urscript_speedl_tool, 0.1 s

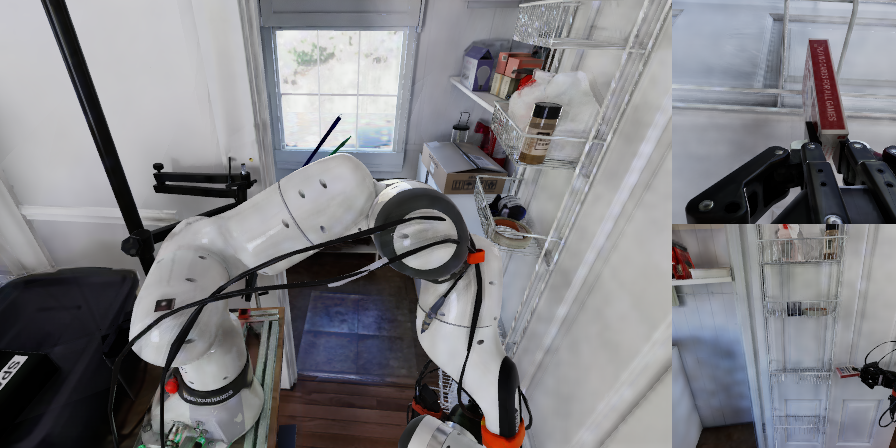R 358 694 442, 65 3 76, -2 -100 6, 14. Camera 661, 1 53 85, 100 -1 0

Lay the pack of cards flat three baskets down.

speedl(in_tool([-0.003, -0.028, 0.007, 0.03, -0.01, 0.03]), a=5)
rq_move(255)
